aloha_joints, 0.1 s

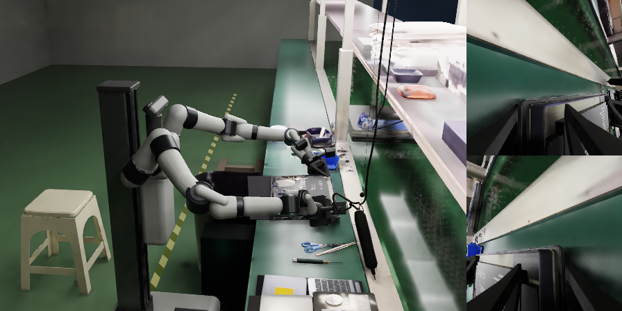R joints -49 33 -33 -70 114 40 3, 686 -115 34, 61 68 -41, 8 -57 -82, 38. L joints -56 38 -36 -53 108 49 -15, 684 217 34, 62 -66 -42, -6 -57 82, 40. Torso joints 400. Base. Camera 548 -1740 832, -12 93 -34, 99 13 0
[-0.978, 0.660, -0.625, -0.930, 1.878, 0.863, -0.259, 0.45, -0.862, 0.583, -0.582, -1.216, 1.988, 0.706, 0.050, 0.42, 0.400, 0.000, 0.000, 0.000]

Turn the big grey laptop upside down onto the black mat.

[-0.983, 0.645, -0.614, -0.925, 1.856, 0.851, -0.266, 0.00, -0.864, 0.583, -0.575, -1.214, 1.976, 0.707, 0.035, 0.00, 0.400, 0.000, 0.000, 0.000]
